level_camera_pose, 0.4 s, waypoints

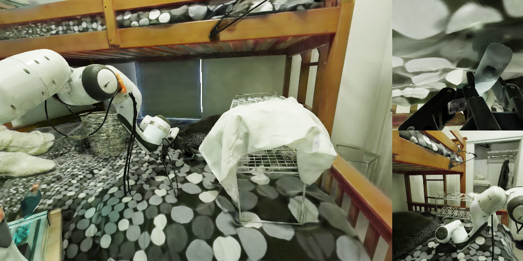R -21 452 992, 75 65 10, -13 -1 99, 24. Camera 514, -1 29 96, 100 4 0
R495613498575565510487499599024

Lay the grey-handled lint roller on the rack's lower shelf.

R495609495575565508489500599000
